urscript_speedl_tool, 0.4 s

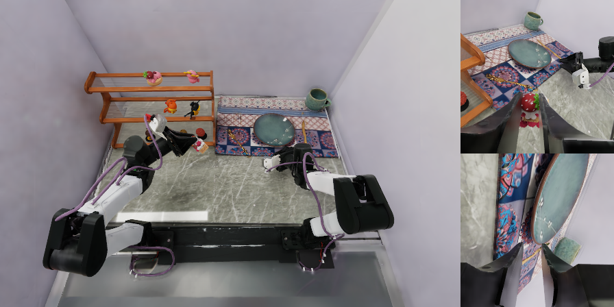R 260 791 491, -32 58 75, -19 -82 55, 25. L -126 605 433, 78 -10 62, 57 -30 -77, 22. Camera 859, 2 86 52, 100 -2 0

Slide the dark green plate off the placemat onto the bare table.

speedl(in_tool([0.002, 0.000, 0.000, 0.00, 0.01, 0.00]), a=5) # right
rq_move(186) # right
speedl(in_tool([0.000, 0.000, 0.000, 0.00, 0.00, 0.00]), a=5) # left
rq_move(255) # left
